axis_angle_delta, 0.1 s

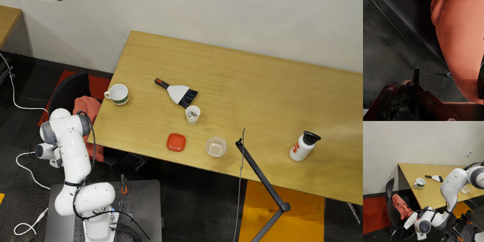R 443 203 -112, 29 -37 -88, 20 -88 43, 69. Camera -403 -391 1928, 45 -3 -89, -7 -100 0

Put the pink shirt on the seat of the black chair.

position: -0.1 -0.1 0.2; rotation: -0.89 -0.42 -0.20 0.1; gripper: 7.0
